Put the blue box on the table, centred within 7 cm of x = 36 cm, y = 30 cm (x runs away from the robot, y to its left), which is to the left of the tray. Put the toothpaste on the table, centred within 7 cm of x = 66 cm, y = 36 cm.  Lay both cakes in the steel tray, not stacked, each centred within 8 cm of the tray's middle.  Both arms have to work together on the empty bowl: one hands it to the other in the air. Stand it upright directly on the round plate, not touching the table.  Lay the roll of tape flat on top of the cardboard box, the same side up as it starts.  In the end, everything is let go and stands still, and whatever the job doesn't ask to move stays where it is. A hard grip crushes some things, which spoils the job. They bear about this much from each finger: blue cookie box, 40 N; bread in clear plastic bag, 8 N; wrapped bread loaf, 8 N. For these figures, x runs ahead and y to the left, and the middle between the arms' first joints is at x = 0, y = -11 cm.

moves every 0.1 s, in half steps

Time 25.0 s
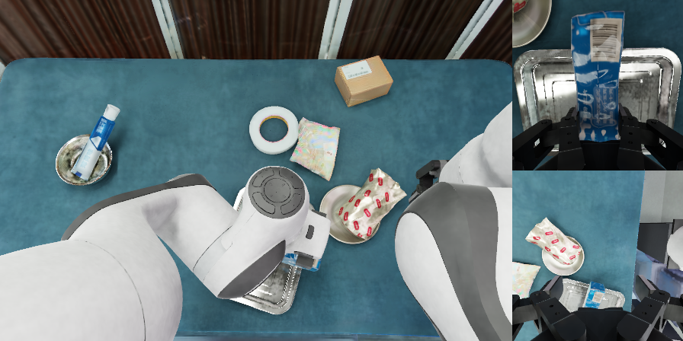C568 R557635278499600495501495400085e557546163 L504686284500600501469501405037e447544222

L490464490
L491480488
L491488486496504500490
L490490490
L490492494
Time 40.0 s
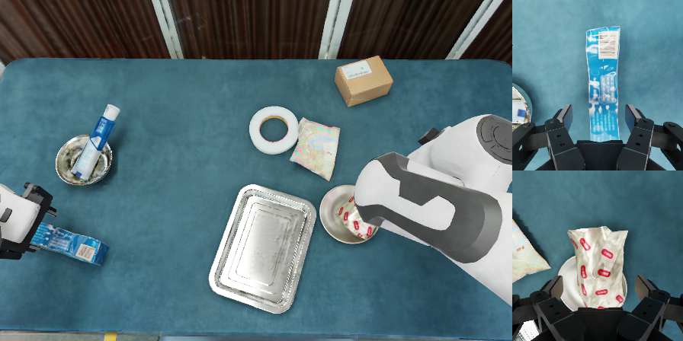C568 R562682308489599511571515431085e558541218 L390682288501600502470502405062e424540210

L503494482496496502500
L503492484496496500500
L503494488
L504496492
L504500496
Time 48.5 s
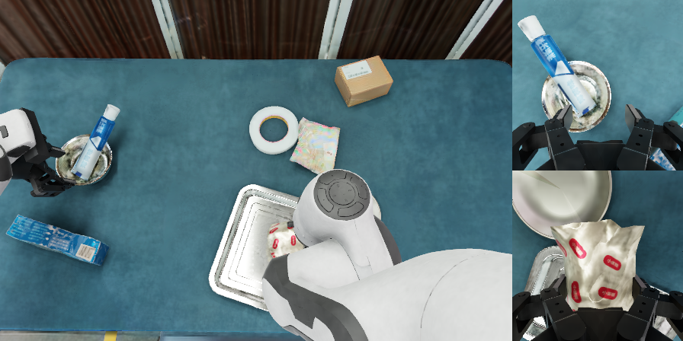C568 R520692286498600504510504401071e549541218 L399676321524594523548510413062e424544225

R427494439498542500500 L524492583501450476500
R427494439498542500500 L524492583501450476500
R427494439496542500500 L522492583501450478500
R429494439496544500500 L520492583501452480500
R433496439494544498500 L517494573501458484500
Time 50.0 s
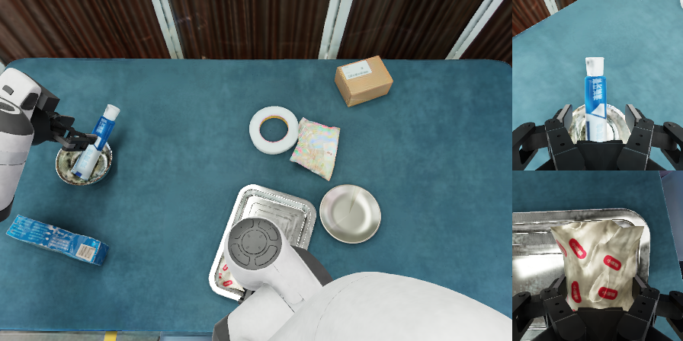C568 R497699269501600499467499406071e539544221 L404673341528588538580500441062e425548234

R496500504
R498502502502502500515
R500502500500502500515
R500502500500502500511
hold
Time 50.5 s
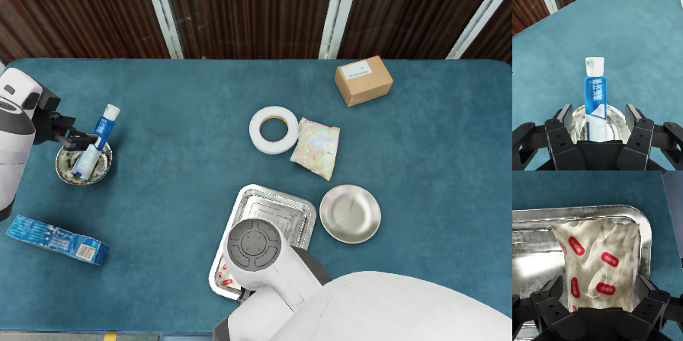C568 R497699270500600500466500406085e539544221 L404674341528588538581500441062e425548235

R500482500
R500460498
R502438498
R504424496
R506420492
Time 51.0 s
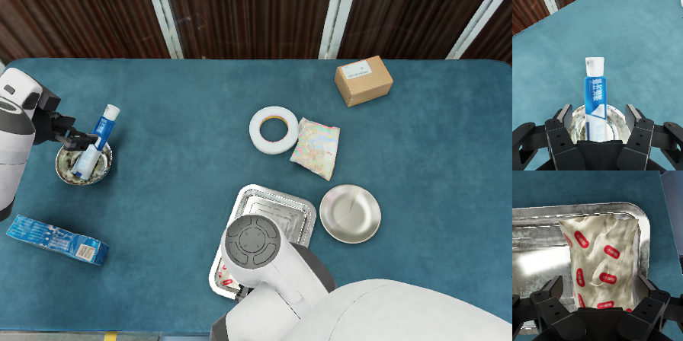C568 R496694271500600501465501406085e541542217 L404674341528588538580500441062e425548235

R506426490
R509442486
R511452484
R511462482
R511466482494498500500
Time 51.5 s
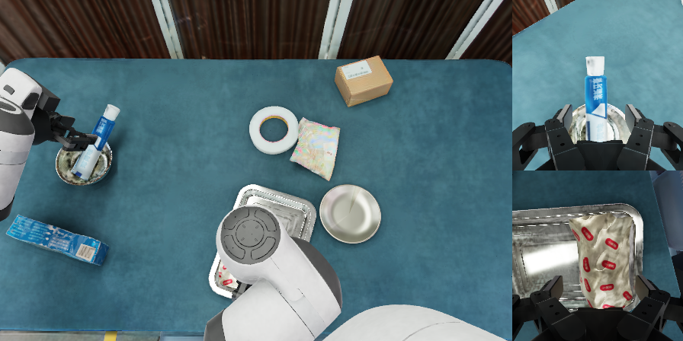C568 R496686272500600502464502407085e547540210 L404674341528588538580500440062e425548235

R511466480494498500500
R511466480494496500500
R511466480494496500500
R509468482496496500500
R509474482496496500500
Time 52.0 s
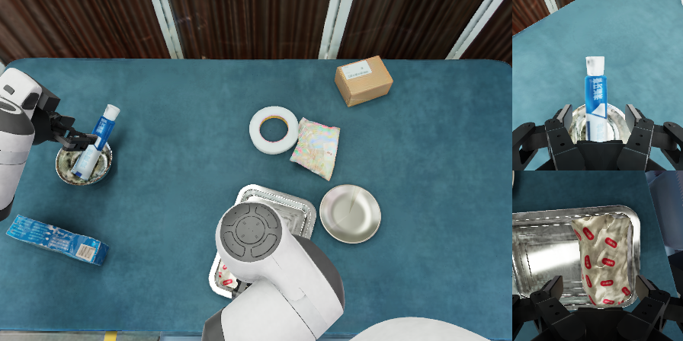C568 R496683272500600502464502407085e549540207 L404674341528588538580500440062e425548235

R509480480494496500500
R511486480494496498500
R511488480494496498500
R511488480494496500500
R511488482494496500500
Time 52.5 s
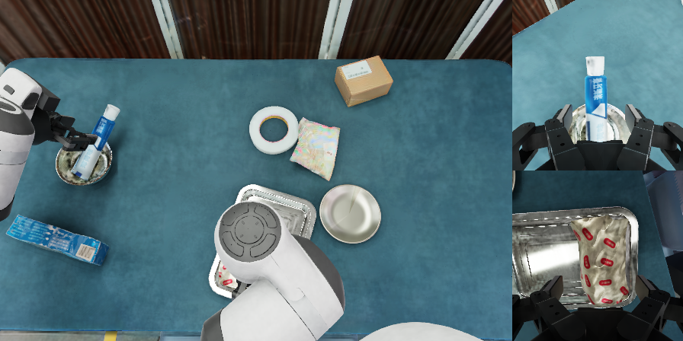C568 R496682271500600501465501406085e549539206 L404674341528588538580500440062e425548235

R509488484
R507492488
R504496492
R502500496
hold
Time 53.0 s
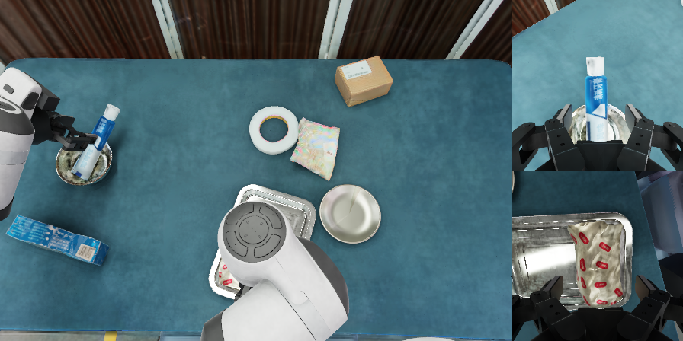C568 R497680269500600500466500406085e551539203 L404673341528588538580500440062e425548235

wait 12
R498500504
R498500504
R498500504
hold
hold
hold
hold
L502516510
L503532518
L509552528
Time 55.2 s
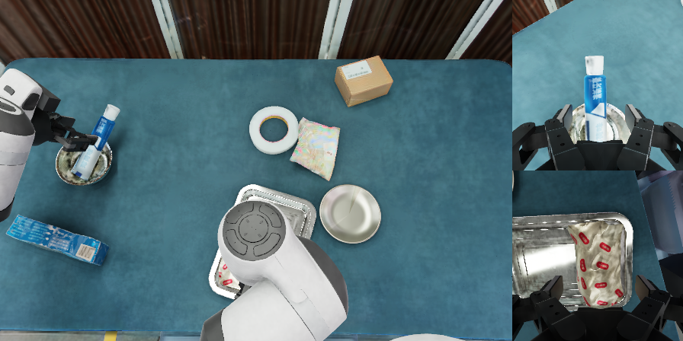C568 R497681270500600500466500406085e551539204 L404674340528588537580499440062e425548235

L512570539
L512572547
L508570550
L504560548506502504500
L500552544506502504500
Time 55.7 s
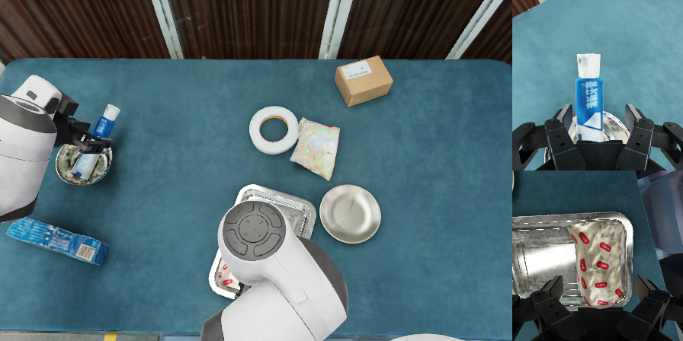C568 R497680270500600500466500406085e551539204 L408684343529589535580497441062e425552242

L496536538506502504500
L493526532506500504500
L491518528508500504500
L491514526508500504500
L491514524506502502460
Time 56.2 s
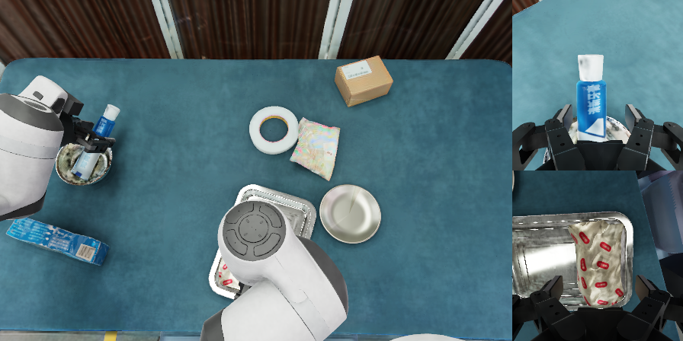C568 R497680270500600500466500406085e551539204 L408686345529589536580498441060e425554245

L491514522506502502460
L493514520504500502460
L493512514504500502460
L496508508502500502461
L498504502500500500466
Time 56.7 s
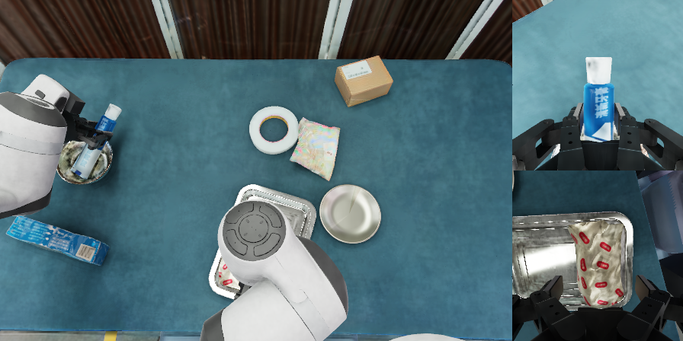C568 R497680270500600500466500406085e551539204 L408687347528588538580500440034e425556247

L498484500500500500466
L498466498500500500466
L500434498
L500404496
L502390492
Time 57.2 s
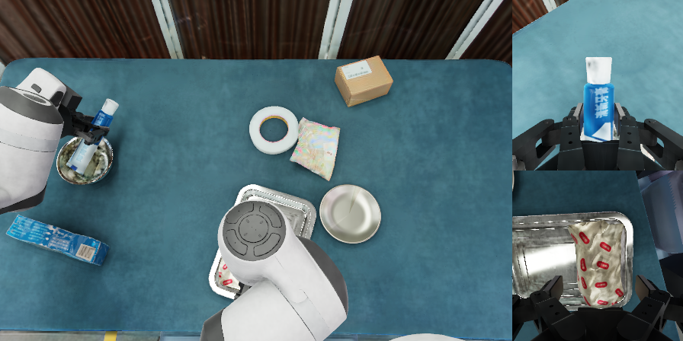C568 R497680270500600500466500406085e551539204 L406682350527588539580502440034e425555245

L507388486
L511416478496498496490
L515446473494498496490
L515472469492498496490
L517484467490498496490
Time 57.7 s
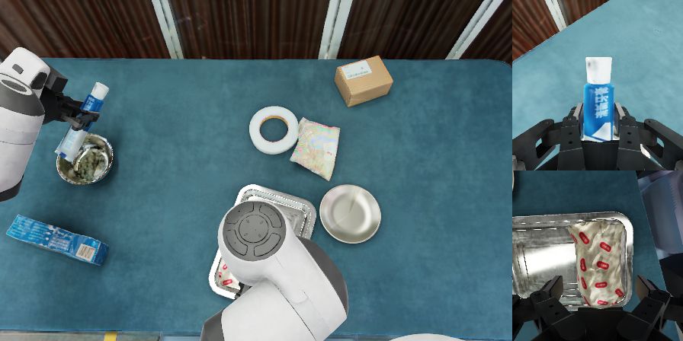C568 R497681270500600500466500406085e551539204 L406672351527587540580503440034e425551240

L515486469492498496490
L513484471492498498490
L511482474494498498490
L509482480
L507486488
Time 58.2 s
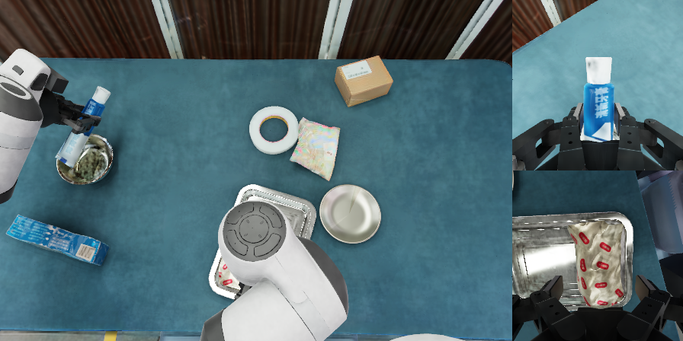C568 R497681270500600500466500406085e551539204 L407670348528588537580500440034e426549237

L502494494
hold
L498506502
L498506506
L498506506
L498504508
L498504508
L498504508
L498504508
L498504508
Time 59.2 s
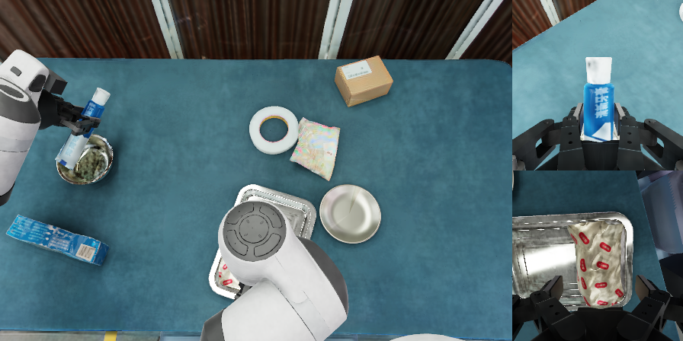C568 R497681270500600500466500406085e551539204 L408670346528588537580500440034e426548236

L498502508
L498502508
L498500506
hold
hold
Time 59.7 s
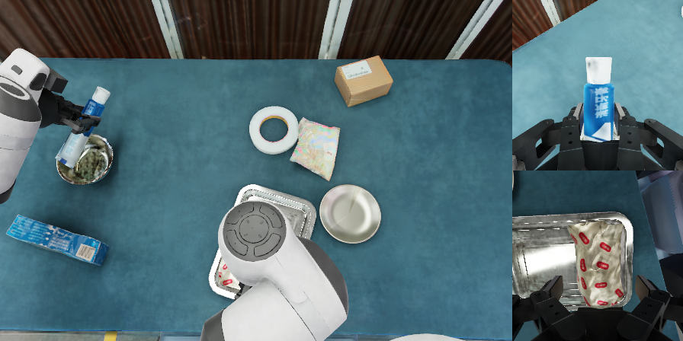C568 R497681270500600500466500406085e551539204 L407670348528589537580500440034e426549237

hold
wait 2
R503500524500496500500 L484512509494500504490
R506500548500494500500 L469524521488500509490
R511502575500490500494 L450536534481498513490
R512506595500486498494 L440546543477498515490
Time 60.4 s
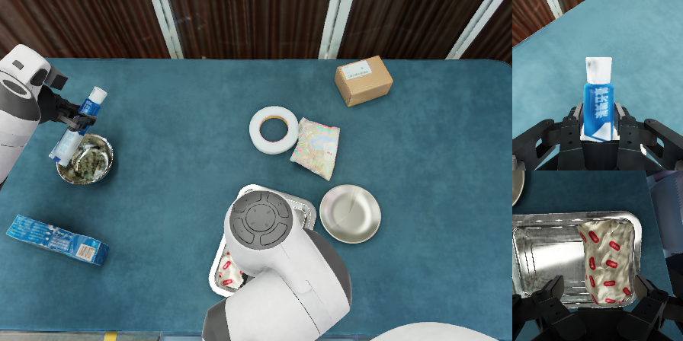C568 R498680275499600501468500405081e550539206 L403673349523592533579501439034e426551240

R511510607500484498493 L438554549475498515490
R509514609498482496500 L438556553473498517490
R507516608498482496495 L438558555473498517490
R505516608496482496500 L437556557473496519490
R505516606496482496494 L437554557473496519490
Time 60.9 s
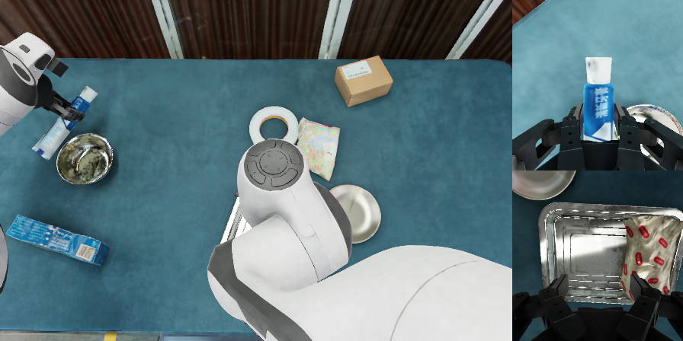C568 R501680293498600502476502403072e547541216 L392682357513598518579501439034e425561253

R507514606496482496500 L436554555473498519490
R509514605494482496494 L436554555471498519490
R509512605494482494500 L434554555471498521490
R509512605492482494495 L446562548477498517490
R507512604492482496500 L460568538485498511490
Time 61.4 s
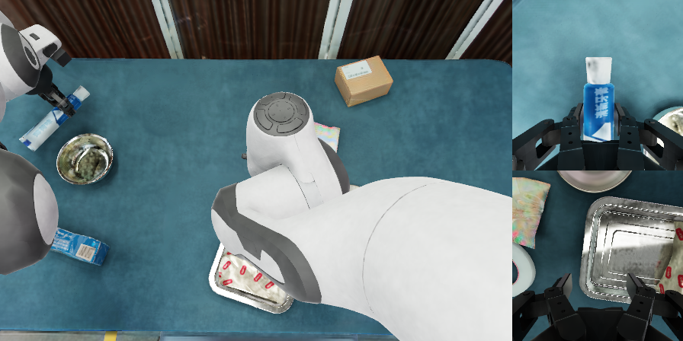C568 R504681311498600503485503401064e543545227 L381691365502600503579500439034e425576265

R507512604492482496495 L477564525492498508490
R505512604494482496500 L485556513494496504490
R506512602494484496494 L488532507
R504512602494484498500 L490512506
R506510602492482498494 L490498506
